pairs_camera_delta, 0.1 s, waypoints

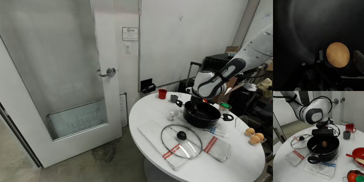R 433 175 866, -2 89 46, -34 43 -84, 53. Camera 602, 2 -88 -47

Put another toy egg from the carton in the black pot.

position x=+2 y=-2 z=-2 rotation rx=+0.2 ry=-0.1 rz=+0.0 grip=-1
